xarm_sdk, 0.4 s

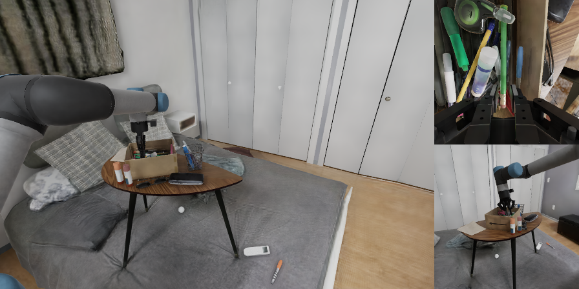R 741 95 104, -20 -5 -98, -92 -34 21, 18. Camera -145 -395 572, 90 14 -41, 14 -99 -2
arm.set_servo_cartesian([741.0, 95.0, 103.9, 168.1, 1.3, -69.7])
arm.set_gripper_position(182)

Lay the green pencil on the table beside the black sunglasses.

arm.set_servo_cartesian([739.7, 94.9, 90.6, 167.6, 1.4, -69.9])
arm.set_gripper_position(181)
